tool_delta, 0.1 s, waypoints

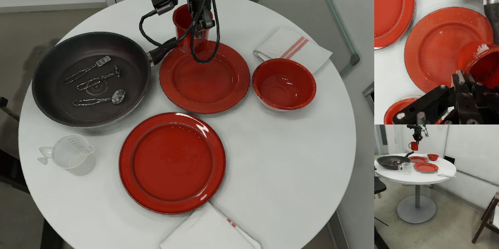R 26 436 452, 0 100 4, -28 -3 96, 5. Camera 640, 0 89 45, 100 -1 0

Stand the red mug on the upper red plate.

R484479528499501512495
